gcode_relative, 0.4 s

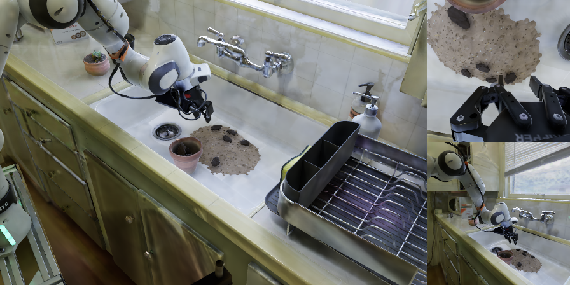R 691 128 105, 34 -2 -94, -28 95 -13, 48. Camera 91 -843 918, 43 64 -63, 83 -56 0

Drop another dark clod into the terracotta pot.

G91 G1 X14.9 Y10.8 Z-9.1 A-1.4 B-1.2 C-2.5 S47.7
